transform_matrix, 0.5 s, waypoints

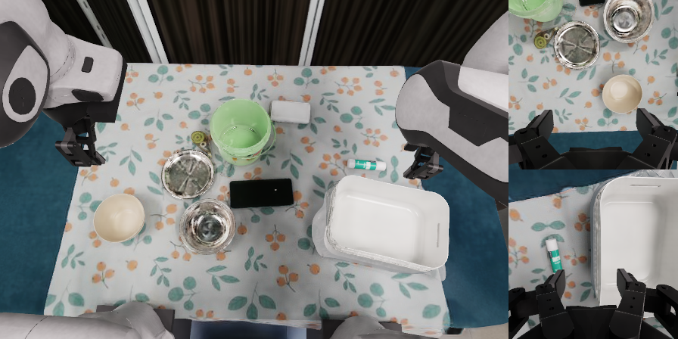R 365 -306 217, -9 4 -100, -98 17 10, 55. L 332 256 318, 1 1 -100, -100 -1 -1, 85. Camera 87 -11 822, 37 2 -93, 6 -100 0
right matrix: -0.174 -0.981 -0.091 0.365 -0.985 0.171 0.038 -0.306 -0.021 0.097 -0.995 0.217; gripper: 0.055
left matrix: 0.010 -1.000 0.007 0.332 -1.000 -0.010 0.006 0.256 -0.006 -0.007 -1.000 0.318; gripper: 0.085

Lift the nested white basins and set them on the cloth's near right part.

right matrix: -0.176 -0.979 -0.105 0.356 -0.984 0.175 0.021 -0.307 -0.002 0.107 -0.994 0.221
